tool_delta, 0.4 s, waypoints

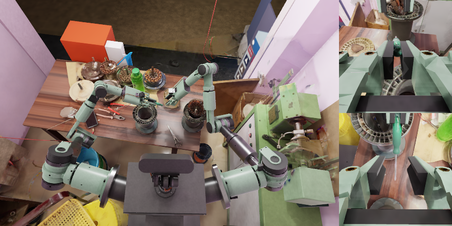R 16 1091 648, -50 86 -3, -6 -1 100, 30. L -72 1108 644, 84 54 1, 1 1 -100, 8. Camera 1345, 2 89 46, 100 -2 0

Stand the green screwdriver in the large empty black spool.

R501500498499500500501 L528508453483469524492
